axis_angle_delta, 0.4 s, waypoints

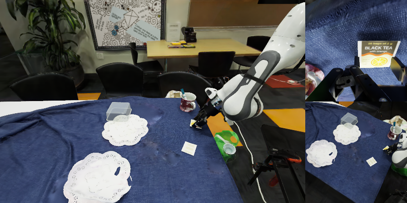R 487 -306 23, 48 -3 -88, 5 100 -1, 55. Camera 507 347 588, 27 -78 -57, -95 -32 -1

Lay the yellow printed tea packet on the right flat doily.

position: 14.2 6.7 5.5; rotation: 0.12 0.13 -0.98 5.7; gripper: 1.5
